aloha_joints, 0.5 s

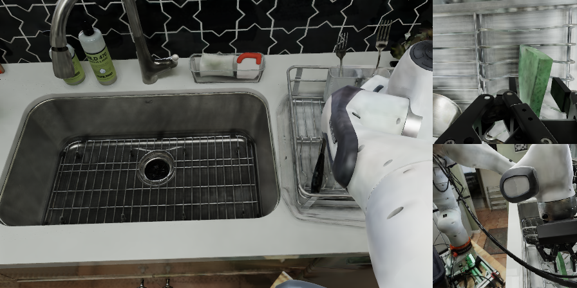R joints -23 1 -52 -123 -7 135 -108, 133 -573 107, -6 -21 -98, -60 79 -13, 45. Camera 138 -32 778, 37 -38 -85, -74 -67 -2
[-0.401, 0.014, -0.910, -2.151, -0.119, 2.354, -1.882, 0.52]

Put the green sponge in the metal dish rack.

[-0.390, -0.190, -0.867, -1.969, -0.268, 2.023, -1.811, 0.86]
